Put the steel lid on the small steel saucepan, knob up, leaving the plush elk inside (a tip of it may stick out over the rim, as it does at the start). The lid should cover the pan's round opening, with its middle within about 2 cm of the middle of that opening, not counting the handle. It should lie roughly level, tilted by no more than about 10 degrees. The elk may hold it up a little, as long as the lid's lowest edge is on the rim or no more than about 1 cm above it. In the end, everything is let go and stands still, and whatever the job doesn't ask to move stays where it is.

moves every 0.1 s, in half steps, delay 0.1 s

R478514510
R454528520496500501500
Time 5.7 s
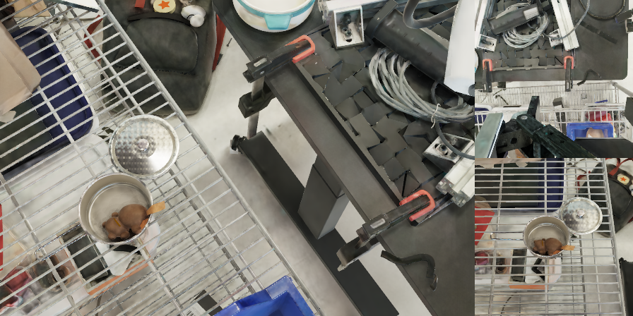C569 R551608299512597522549514414088e613511376

R432542529
R419550536494498502500
R415554537494496502500
R437540526494496502500
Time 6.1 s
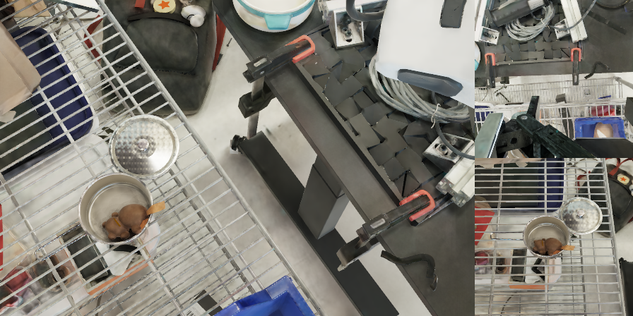C569 R543613302512597521547513413088e610511375

R439538525495496504500
R435540526495494504500
R426546531495494504500
R443536526495496504500
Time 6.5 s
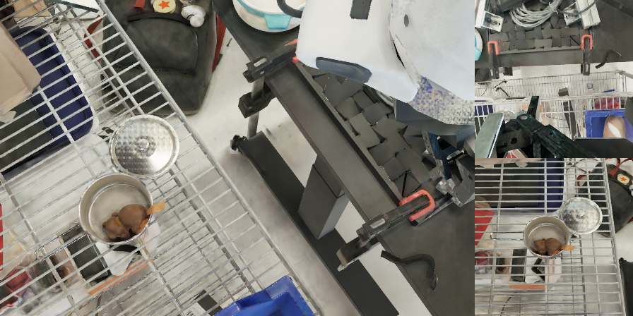C569 R533619306510598518547511413088e606511373

R439540527494496502500
R436544528495496504500
R426550531493494504500
R443540526495494504500
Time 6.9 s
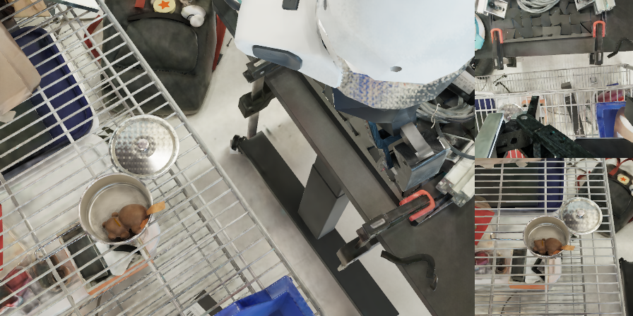C569 R524625310509598516547510412088e602510371

R441542526494494502489
R438544528495496504489
R426550531493496504491
R443542526495496504500
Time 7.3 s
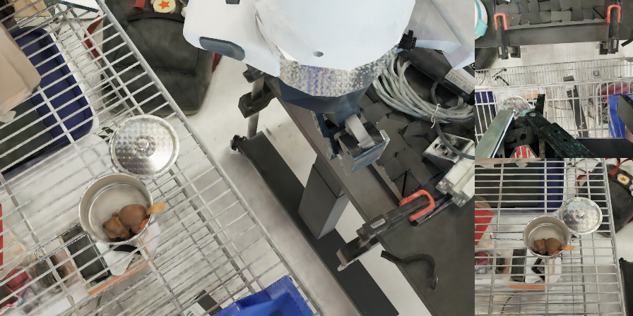C569 R516631313508599513547508412077e596510369

R441546526495494504493
R439548525495494504493
R429554528493494504494
R443542524495496504500
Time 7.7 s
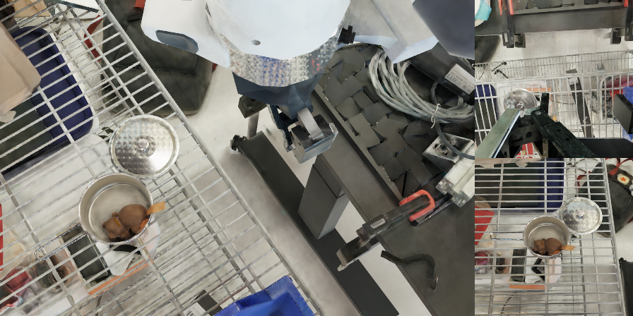C569 R507638317506599510547506412070e590511367

R441546524495496504492
R434548524495494504492
R424554526495494504494
R438542521496494501500
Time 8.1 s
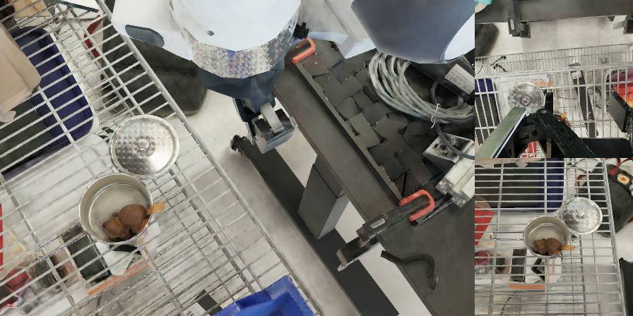C569 R500646321504600507547505412062e582512365

R435548520496496501492
R432552519495496504492
R425560521493494504494
R441548518495494504500
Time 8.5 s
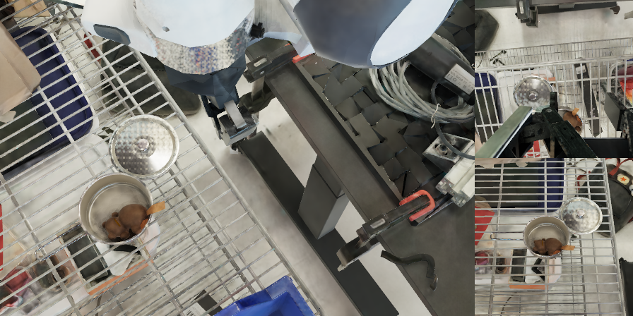C569 R492653325503600505548503412053e574514363

R441554518496496501493
R438558517494496502493
R431566519495496504493
R442552516494496502500
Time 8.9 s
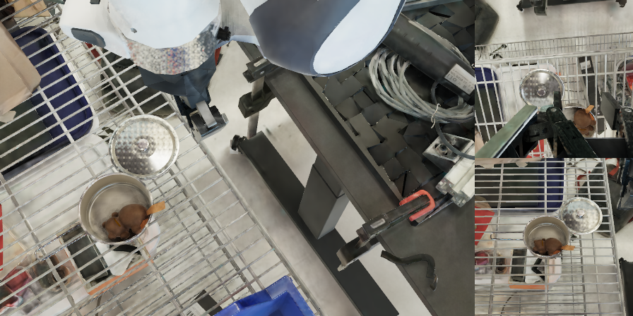C569 R485661328502600504548502412046e565518361

R444560515494496502495
R443564513494496502495
R437574515494498502500
R449558511
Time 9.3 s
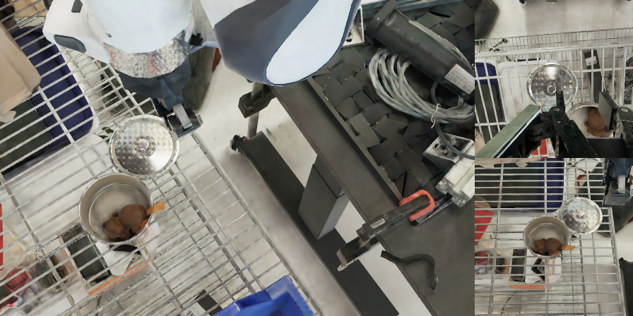C569 R478670331501600502549502413042e556523359

R452560508
R458556506
R461552505
R463548504
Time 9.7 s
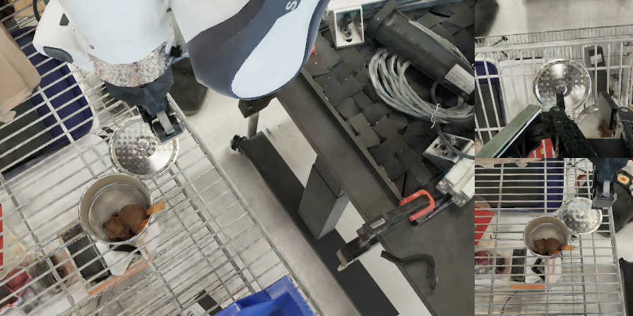C569 R473679333501600502548501413042e548529358

R468540505
R472532503
R475526502
R477522501
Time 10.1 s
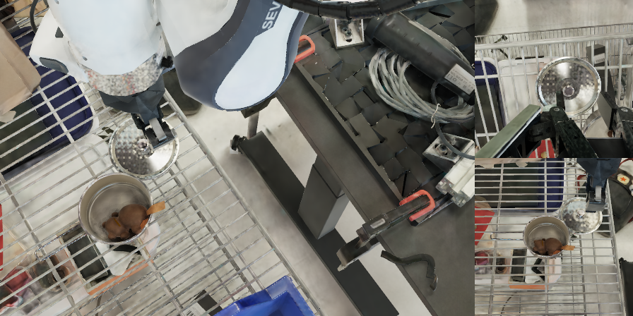C569 R471685334501600502548501413042e543533357

R480520503
R480520503
R480520503
R482516502
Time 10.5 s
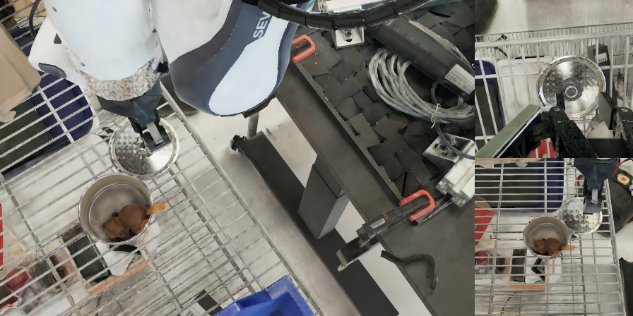C569 R470688334501600502548501413042e541535357

R484512501
R486506503
R486502503
R488500502
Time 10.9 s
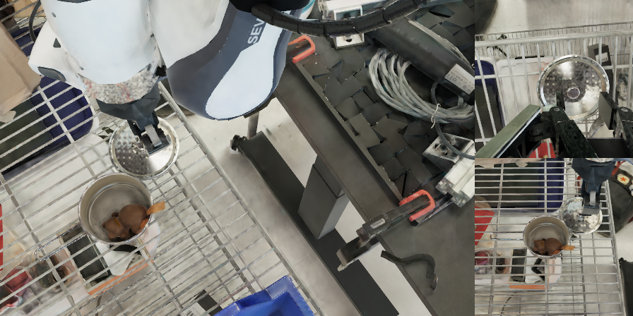C569 R469690334501600501548501413041e540537357

R488500502
R490500501
R494500500
hold
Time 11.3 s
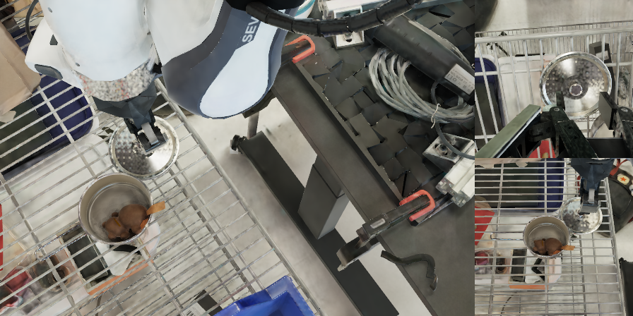C569 R468690334501600501549500413041e540537357

hold
hold
hold
R499524498
R498548494
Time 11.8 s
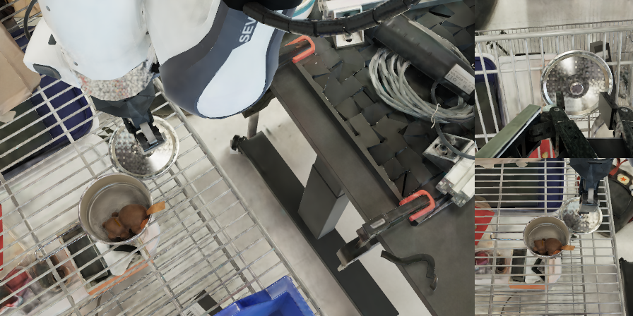C569 R467690334500600500549500413041e539538357

R498562494
R498566494
R496554495
R494540494
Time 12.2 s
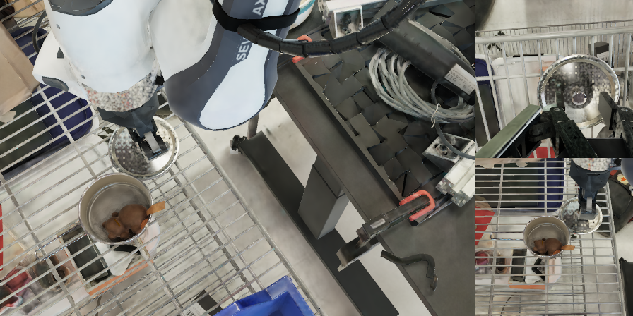C569 R468698334501600500549500413041e536542356

R494524494
R494512496
R499506496
R501506497
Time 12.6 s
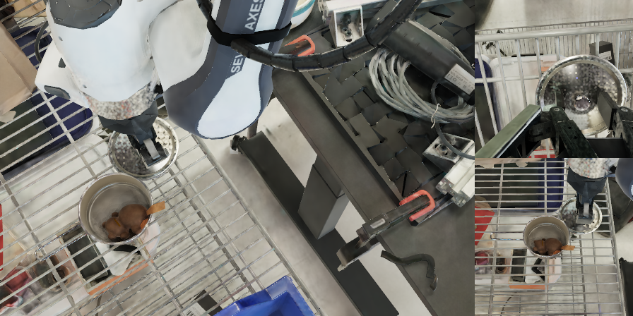C569 R467701334500600500549500413041e533545355

R501506497500500500491
R501506497500500500491
R503506497500500500487
R508506497502500499494
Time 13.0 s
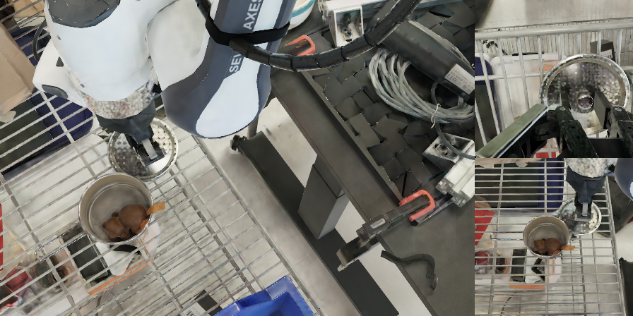C569 R466701334500600500549500413032e533545355

R508506497502500499468
R509506497502500499473
R510502499501500497475
R510498503501500497483
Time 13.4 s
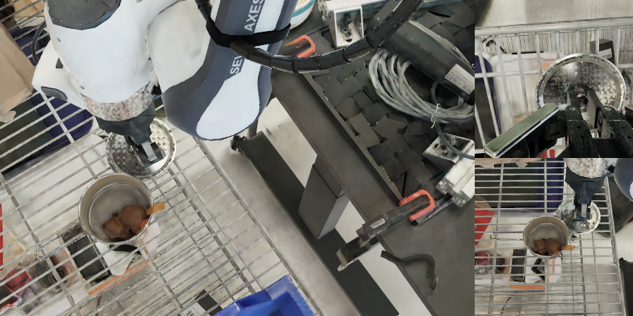C569 R466701333499600500550500413016e533545355

R510480503501500497484
R510462503501500497484
R508432499
R507402496
R501394472
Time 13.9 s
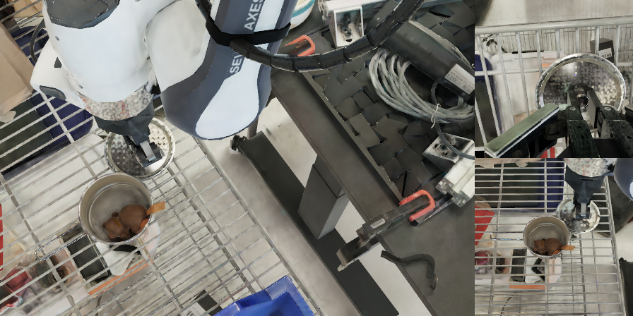C569 R465699333499600500550500413016e534544355

R500398451
R504420450
R501448447
R498468452501506497490
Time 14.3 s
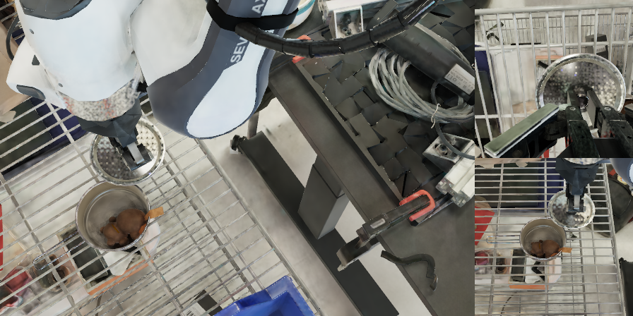C569 R463688327499600499552500414016e539539354

R497480459501506497490
R494484464503506497490
R493488473503506495490
R492490475503506497490
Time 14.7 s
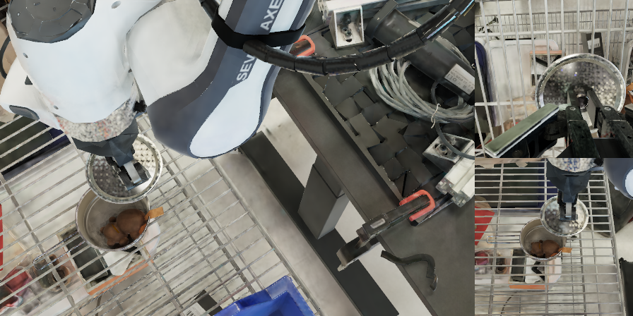C569 R463687321499600499552500415016e539539352

R491492480501506497490
R493492479501506497490
R493492479503506497490
R493490479503506497490
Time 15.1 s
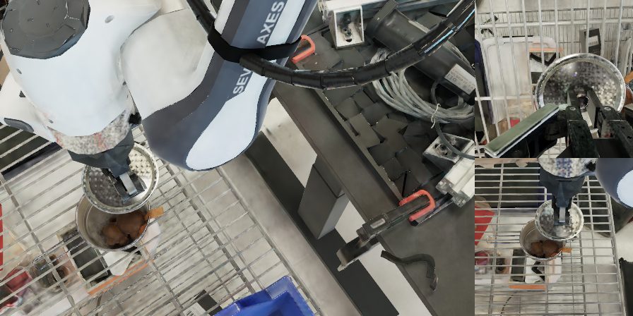C569 R462687318499600499552500415016e539540351

R494490481503506497490
R495488487503506497490
R496488495503506497490
R497486499503506497490
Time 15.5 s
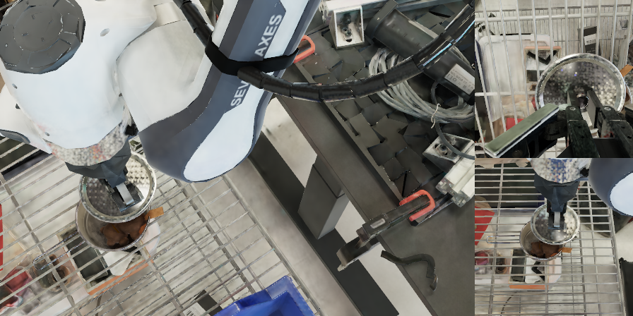C569 R461688315499600499552500415016e538541350

R498486501503506497490
R500484500503506497490
R500486500501506497490
R500488500
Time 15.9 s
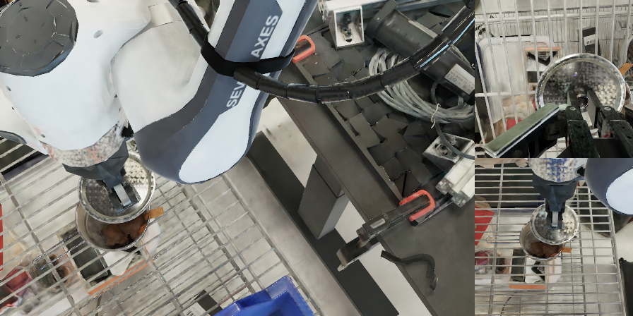C569 R461688315500600500550500414016e538541349

R503490501
R504492501
R504494501
R504494501
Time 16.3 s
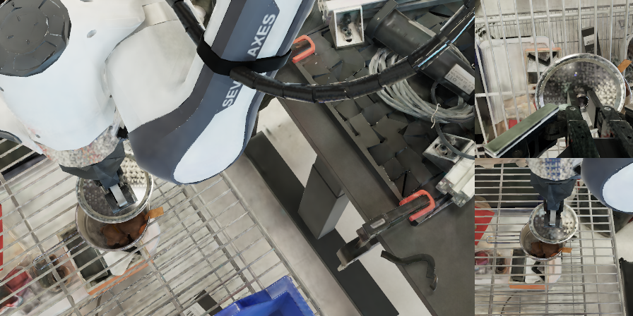C569 R461687315500600500549500413016e538541349

R504496501
R503496503
R503498503
R504500505
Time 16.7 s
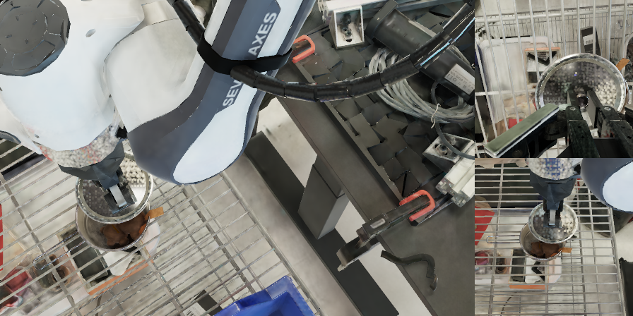C569 R460686315500600500549500413016e538541350

R506500504
R503500503
hold
hold
